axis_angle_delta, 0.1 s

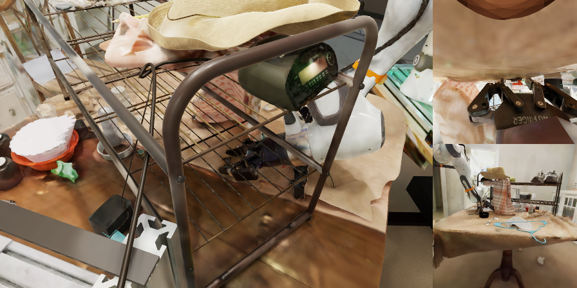R 664 389 14, 84 -21 -51, 24 97 0, 57. Camera 661 892 496, 4 -76 -64, -100 -6 0

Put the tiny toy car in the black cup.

position: -0.1 0.0 0.3; rotation: 0.48 -0.14 -0.87 0.1; gripper: 4.8
